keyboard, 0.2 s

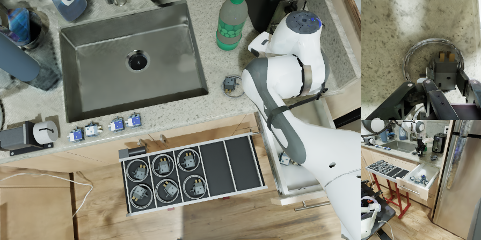R 229 818 331, 0 100 0, -4 0 -100, 36. Camera 850, -6 97 26, 100 6 0

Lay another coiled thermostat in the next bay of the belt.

> a1 r24 s10 e1 x35
